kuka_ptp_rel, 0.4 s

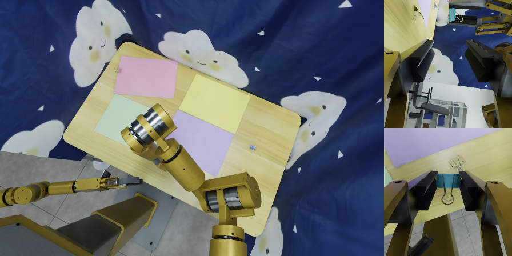R joints -25 92 47 -75 43 131 84, 340 -144 102, -2 -14 -99, -31 -94 14, 30. L joints -47 -97 140 -117 -45 6 -17, 226 -58 96, 51 -86 1, 13 8 99, 42. Camera 333 -240 893, 22 10 -97, 43 -90 1

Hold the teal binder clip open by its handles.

R: PTP_REL {A1 -2.92, A2 6.19, A3 -0.11, A4 -1.70, A5 -1.18, A6 3.40, A7 33.85}
R: GRIP(24.5)
L: GRIP(43.1)
